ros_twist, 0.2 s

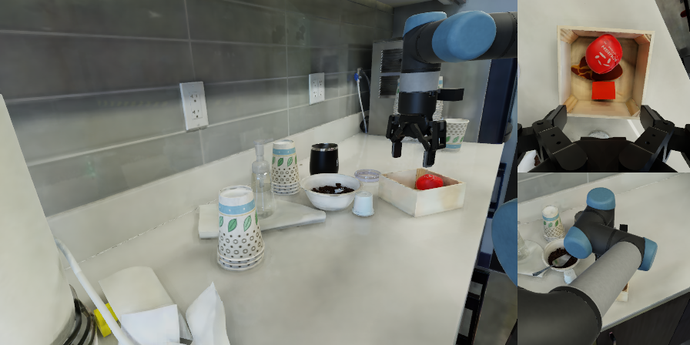R 391 -144 117, 0 0 -100, -94 33 0, 85. Camera 83 535 328, 76 -57 -31, -62 -78 -7

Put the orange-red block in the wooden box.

finished: true
